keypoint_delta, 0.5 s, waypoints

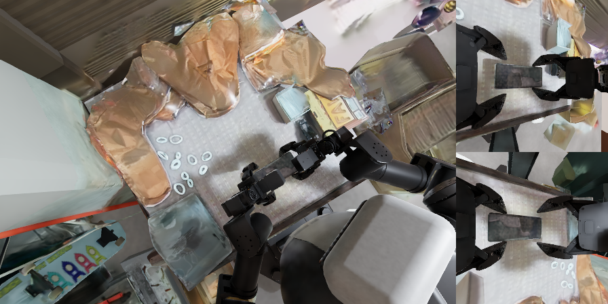R 209 958 47, -40 88 -25, -52 0 85, 79. L 133 945 0, 44 86 27, 52 0 -85, 92. Camera 1021, -1 99 10, 100 1 0

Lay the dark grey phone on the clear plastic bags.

R500500500493500512507500488 L504515502500500499500500500
